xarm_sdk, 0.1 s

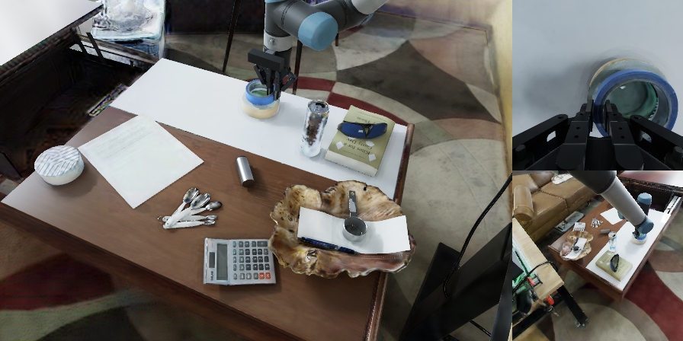R 770 -97 70, 0 0 -100, 99 12 0, 12. Camera 337 610 691, 37 -53 -76, -81 -59 3
arm.set_servo_cartesian([770.3, -97.2, 70.0, 179.9, 0.0, 97.1])
arm.set_gripper_position(122)

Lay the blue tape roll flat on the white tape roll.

arm.set_servo_cartesian([770.0, -97.1, 70.0, 180.0, 0.0, 97.2])
arm.set_gripper_position(56)
